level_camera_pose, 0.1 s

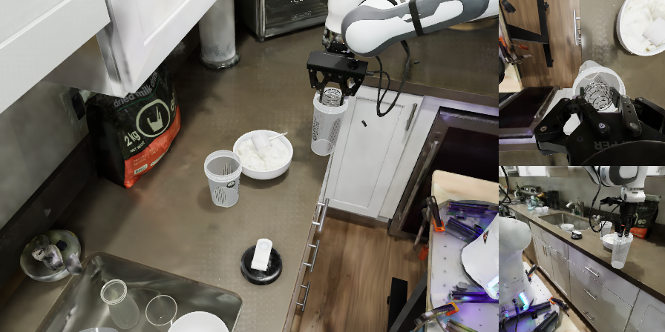R 219 659 871, 1 100 1, -94 1 34, 51. Camera 836, 0 72 69, 100 0 0
R555665468501600501406501534051

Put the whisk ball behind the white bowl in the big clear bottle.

R555667467500600500406500533011
